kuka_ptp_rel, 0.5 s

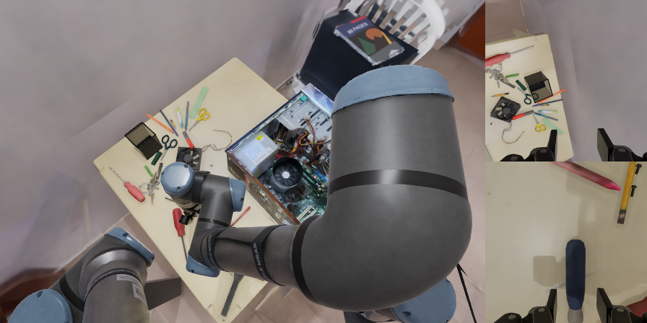R joints -15 -124 -115 -31 90 -171, 266 123 45, 0 0 -100, -91 41 0, 41. L joints -44 -53 -111 -86 69 -77, 375 417 536, 47 -3 -88, 78 48 40, 42. Camera 73 3 886, 39 -5 -92, -6 -100 3

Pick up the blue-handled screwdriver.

R: PTP_REL {A1 -0.01, A2 -1.57, A3 -0.06, A4 1.64, A5 0.00, A6 -0.01}
R: GRIP(41.6)
L: GRIP(42.0)
